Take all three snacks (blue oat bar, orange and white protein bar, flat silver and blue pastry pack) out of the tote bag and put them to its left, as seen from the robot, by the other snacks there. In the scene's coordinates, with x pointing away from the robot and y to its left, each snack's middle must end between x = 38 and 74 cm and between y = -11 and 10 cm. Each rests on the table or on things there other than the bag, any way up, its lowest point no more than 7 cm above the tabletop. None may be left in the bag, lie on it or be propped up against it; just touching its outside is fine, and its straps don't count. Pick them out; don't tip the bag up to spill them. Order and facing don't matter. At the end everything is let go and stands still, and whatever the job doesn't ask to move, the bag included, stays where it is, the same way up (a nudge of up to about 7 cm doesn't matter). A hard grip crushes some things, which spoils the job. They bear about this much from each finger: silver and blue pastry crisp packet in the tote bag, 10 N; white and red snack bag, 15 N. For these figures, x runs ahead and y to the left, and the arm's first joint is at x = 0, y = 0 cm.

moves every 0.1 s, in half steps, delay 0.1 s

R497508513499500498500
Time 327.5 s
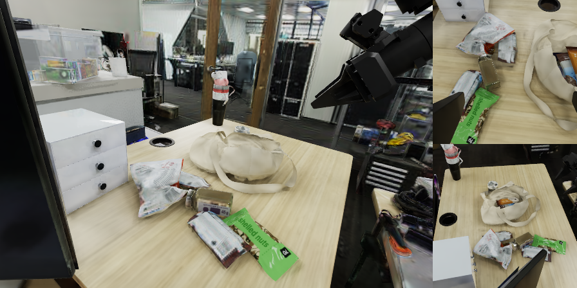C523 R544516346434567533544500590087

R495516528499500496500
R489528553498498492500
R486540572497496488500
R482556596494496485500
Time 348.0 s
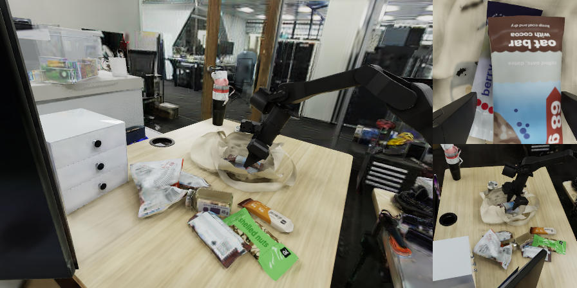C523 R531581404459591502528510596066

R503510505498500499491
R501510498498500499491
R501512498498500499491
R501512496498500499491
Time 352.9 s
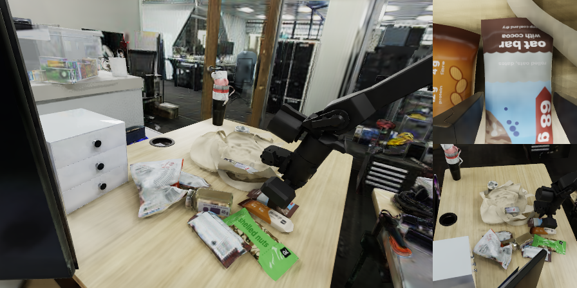C523 R542583360475594522562499578056

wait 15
R500480500
R502460499
R499416504499500502500
R498386509
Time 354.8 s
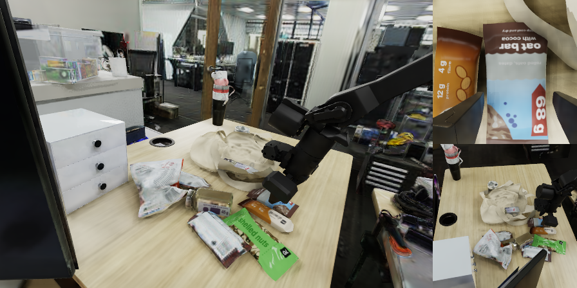C523 R542577360475594521562499578055

R484382550502488506500
R476398589504476507500
R467446625506470509500
R462488637506468509500
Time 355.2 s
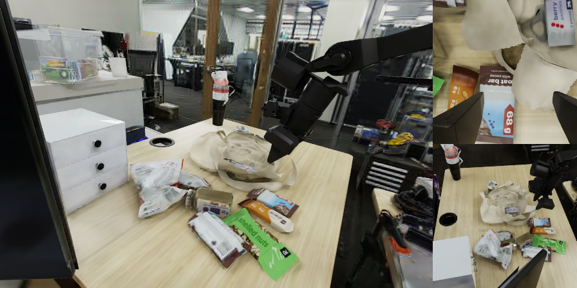C523 R538556373469593519554501584055

R464532628506474507500
R468552610505482505500
R477554570502492501500
R487544545
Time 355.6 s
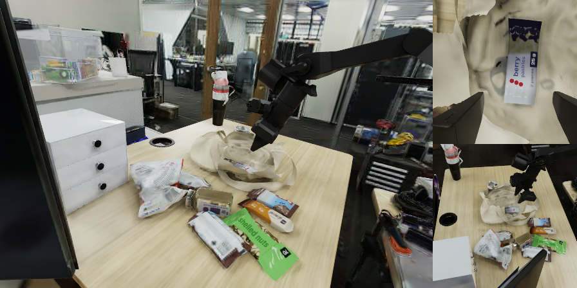C523 R532563396462591516540501591055

R493522519
R498508507
hold
hold
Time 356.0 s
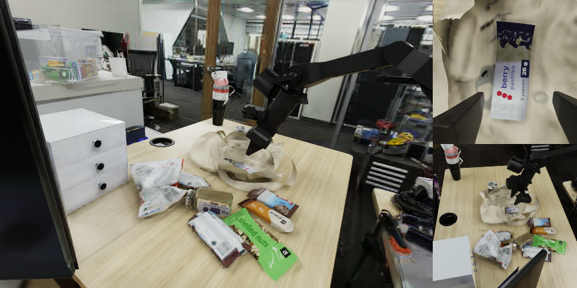C523 R531568399462591516540501592055

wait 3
R496512499497504497500
R490522501495508495500
R485546500490512494500
R485566500490514494500
R492564500493510496500
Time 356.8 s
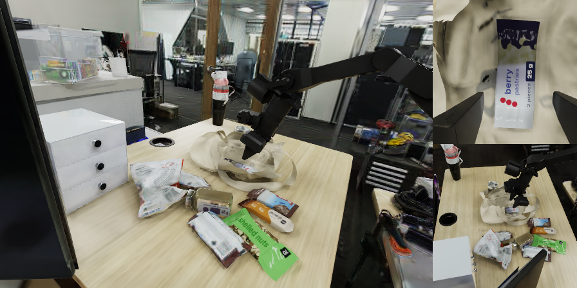C523 R528574399466593514545503589055

R496554501497506497500
R498538501
R501530502
R500516500
